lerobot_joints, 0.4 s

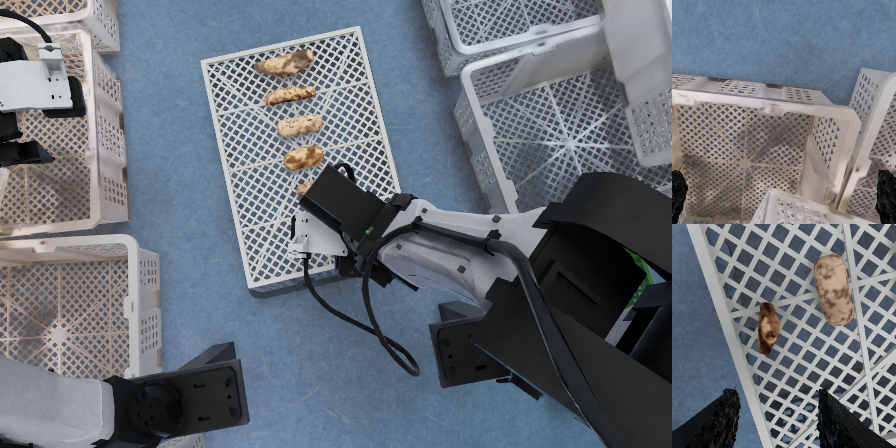R joints 44 105 31 -7 -6 -34, 169 -48 221, 4 16 -99, 98 -21 0, 40. L joints 14 120 91 -61 0 100, 380 325 343, -2 0 -100, -100 -5 2, 93. Camera 143 -17 862, 9 -2 -100, -17 -98 1
{"right_j1.pos": 44.0, "right_j2.pos": 105.1, "right_j3.pos": 31.0, "right_j4.pos": -7.4, "right_j5.pos": -6.0, "right_j6.pos": -33.8, "right_grip.pos": 43, "left_j1.pos": 13.7, "left_j2.pos": 119.9, "left_j3.pos": 90.9, "left_j4.pos": -61.5, "left_j5.pos": -0.1, "left_j6.pos": 100.3, "left_grip.pos": 99}

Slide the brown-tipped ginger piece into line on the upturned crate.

{"right_j1.pos": 44.4, "right_j2.pos": 106.1, "right_j3.pos": 30.2, "right_j4.pos": -4.9, "right_j5.pos": -7.1, "right_j6.pos": -33.2, "right_grip.pos": 43, "left_j1.pos": 13.7, "left_j2.pos": 119.9, "left_j3.pos": 90.9, "left_j4.pos": -61.5, "left_j5.pos": -0.1, "left_j6.pos": 100.3, "left_grip.pos": 100}
